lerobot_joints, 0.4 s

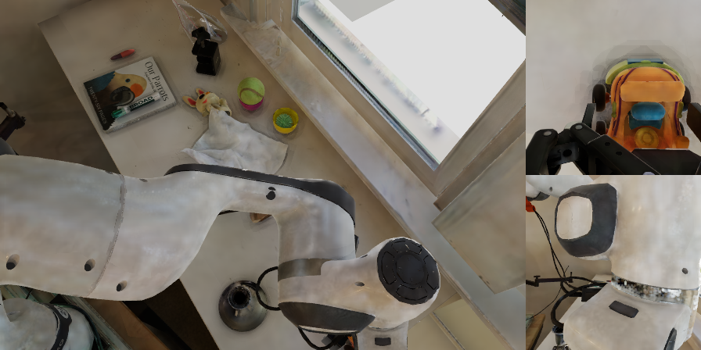R joints -24 14 -24 -114 7 127 42, 402 -441 41, -1 -1 -100, 100 -6 -1, 85. Camera 234 -392 812, 33 30 -90, 65 -76 -1
{"j1.pos": -24.4, "j2.pos": 14.1, "j3.pos": -24.4, "j4.pos": -113.7, "j5.pos": 7.0, "j6.pos": 126.7, "j7.pos": 41.9, "grip.pos": 97}

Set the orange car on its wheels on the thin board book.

{"j1.pos": -25.0, "j2.pos": 15.2, "j3.pos": -24.2, "j4.pos": -112.6, "j5.pos": 8.8, "j6.pos": 126.6, "j7.pos": 40.7, "grip.pos": 56}
